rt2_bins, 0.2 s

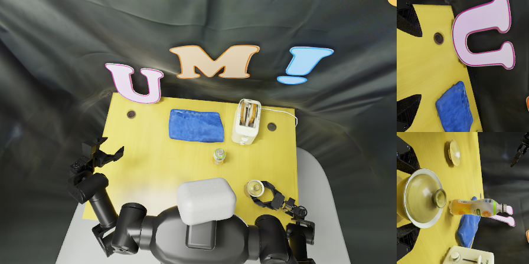R 234 -284 63, 48 84 -26, 87 -50 0, 76. L 381 442 250, 76 -32 -56, -39 -92 -1, 92. Camera 60 15 1384, 34 2 -94, 8 -100 1

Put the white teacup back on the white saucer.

0 132 156 126 132 130 143 74 128 128 128 128 128 128 0
